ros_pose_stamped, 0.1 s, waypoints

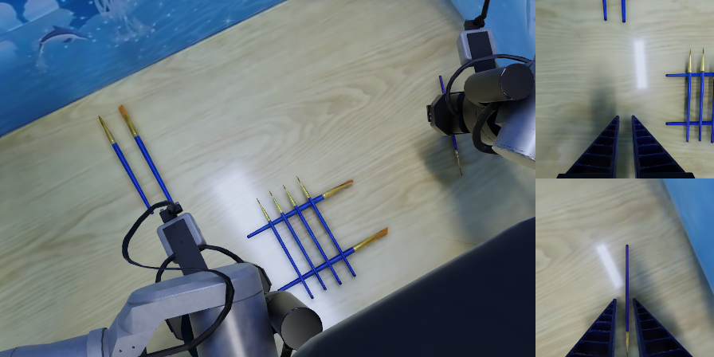R 334 -385 35, 40 -15 -90, -36 -93 0, 23. L 269 41 76, 34 -1 -94, 0 -100 1, 18. Camera 149 30 874, 26 -14 -95, -48 -88 0
right_pose: {position: {x: 0.3342, y: -0.3853, z: 0.0346}, orientation: {x: 0.959, y: -0.180, z: 0.218, w: 0.039}}
right_gripper: {position: 0.0226}
left_pose: {position: {x: 0.2689, y: 0.0406, z: 0.0759}, orientation: {x: 0.985, y: 0.001, z: 0.174, w: 0.004}}
left_gripper: {position: 0.0177}

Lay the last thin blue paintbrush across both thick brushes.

right_pose: {position: {x: 0.3305, y: -0.3880, z: 0.0332}, orientation: {x: 0.958, y: -0.186, z: 0.215, w: 0.039}}
right_gripper: {position: 0.0219}
left_pose: {position: {x: 0.2687, y: 0.0414, z: 0.0755}, orientation: {x: 0.985, y: 0.000, z: 0.175, w: 0.008}}
left_gripper: {position: 0.0184}
